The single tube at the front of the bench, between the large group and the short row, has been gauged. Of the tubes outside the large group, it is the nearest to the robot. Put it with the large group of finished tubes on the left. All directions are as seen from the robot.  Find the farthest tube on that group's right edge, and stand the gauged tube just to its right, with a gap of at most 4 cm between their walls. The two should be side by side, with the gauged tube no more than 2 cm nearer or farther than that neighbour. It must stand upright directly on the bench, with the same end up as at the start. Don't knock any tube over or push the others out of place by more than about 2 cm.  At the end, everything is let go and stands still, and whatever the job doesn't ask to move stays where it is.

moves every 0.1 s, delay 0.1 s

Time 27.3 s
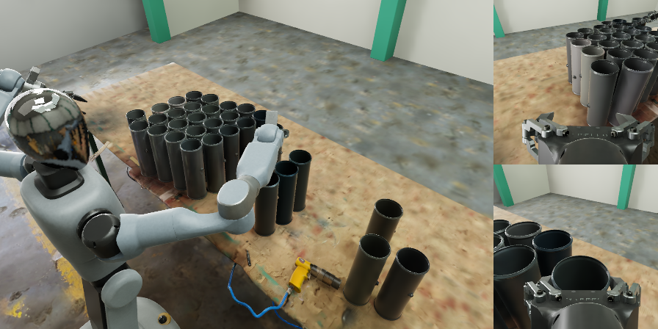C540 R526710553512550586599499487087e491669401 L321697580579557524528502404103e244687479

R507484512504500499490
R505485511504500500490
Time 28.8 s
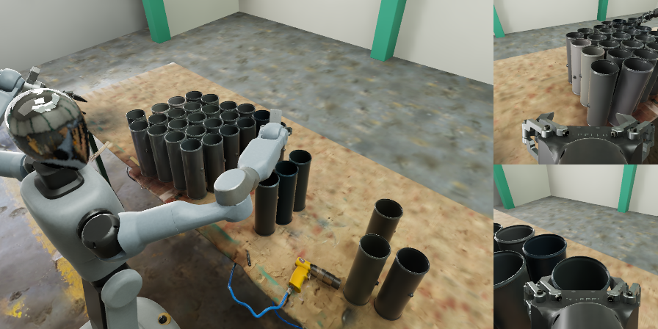C540 R530710558512548587599499487087e489666408 L321697580579557524528502404103e244687479

R499491503
R499492502
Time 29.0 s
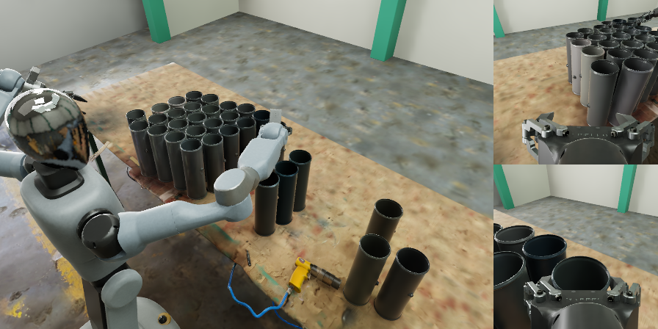C540 R530710559512548587599499487087e489666408 L321697580579557524528502404103e244687479

R499495501
R500496501
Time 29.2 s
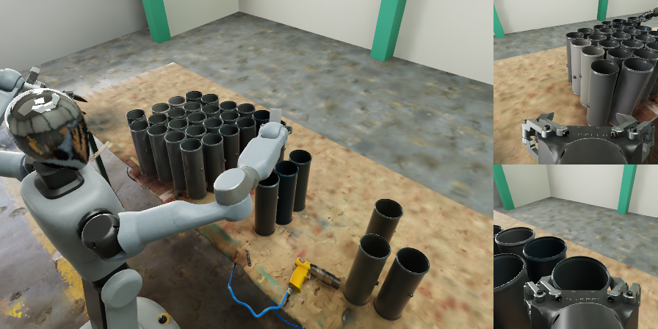C540 R530709559512547587599499487087e489666408 L321697580579557524528502404103e244687479

R500498501
hold
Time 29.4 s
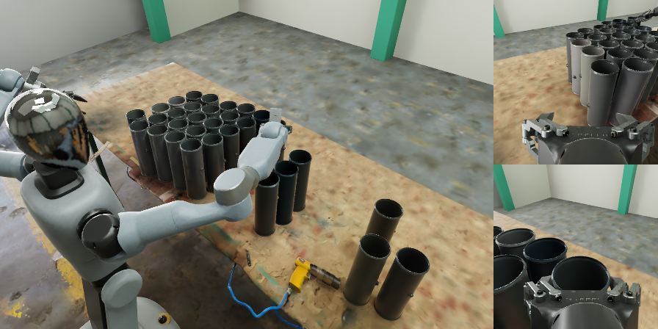C540 R530708559512547587599499487087e489666408 L321697580579557524528502404103e244687479

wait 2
R499501502
R498502504
R497503505
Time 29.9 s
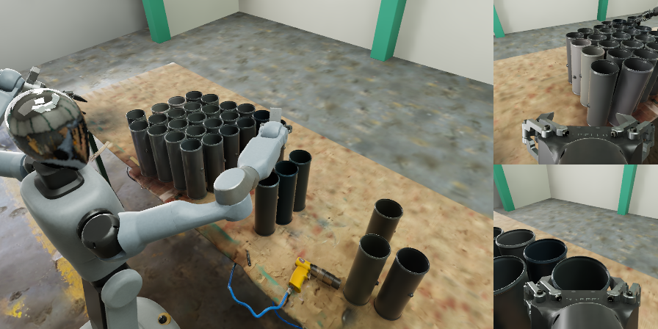C540 R530708560512547588599499487087e489666408 L321697580579557524528502404103e244687479

R498506503
R500508502
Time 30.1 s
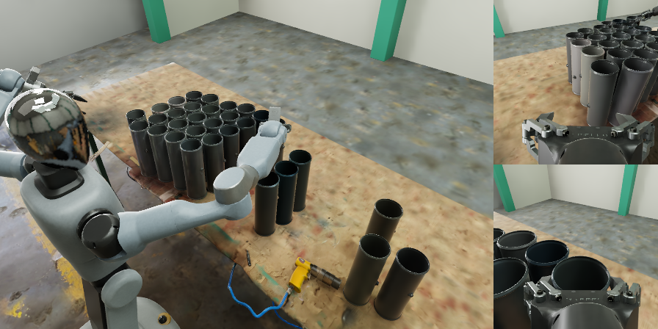C540 R529708561511547588599499488087e489666409 L321697580579557524528502404103e244687479

R501508500
R500507500
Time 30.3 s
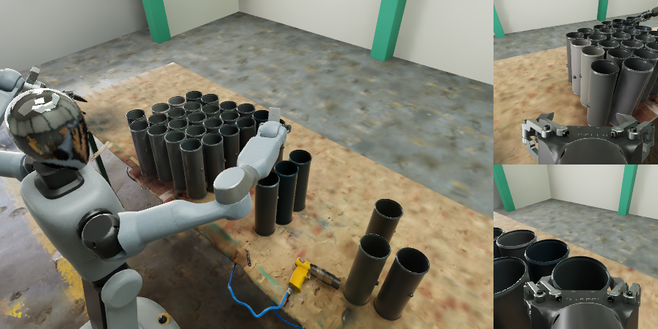C540 R529709561512547588599499488087e489666410 L321697580579557524528502404103e244687479

R500506499500501500517
R500506499499501500517
